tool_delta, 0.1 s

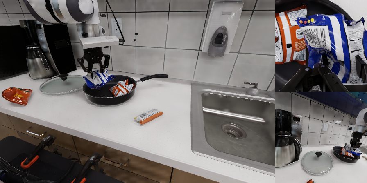R -185 228 576, 1 100 2, -82 2 -57, 44. Camera 361, 0 47 88, 100 0 0

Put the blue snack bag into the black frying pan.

R490490498497502503499
